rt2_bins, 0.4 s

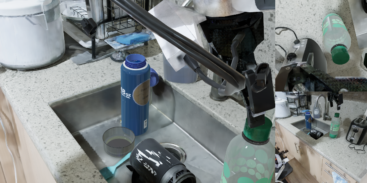R 604 -381 302, 24 -11 -96, 42 91 0, 88. Camera 235 -638 597, 48 69 -54, 82 -57 0

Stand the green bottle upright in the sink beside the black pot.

0 128 128 128 128 128 128 0
